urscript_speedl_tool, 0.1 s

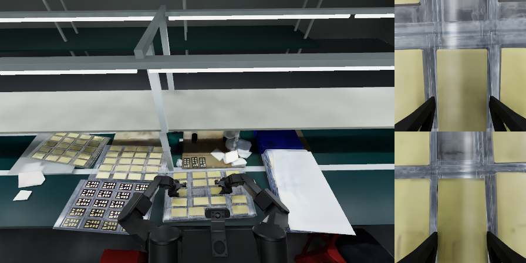R 159 1180 530, -48 87 -1, -3 -1 100, 52. L -144 1190 518, 36 93 2, 2 1 -100, 59. Camera 1256, 0 73 68, 100 1 0

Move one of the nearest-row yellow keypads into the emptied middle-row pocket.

speedl(in_tool([0.000, 0.000, 0.000, 0.00, 0.00, 0.00]), a=5) # right
rq_move(137) # right
speedl(in_tool([0.000, 0.000, 0.000, 0.00, 0.00, 0.00]), a=5) # left
rq_move(104) # left
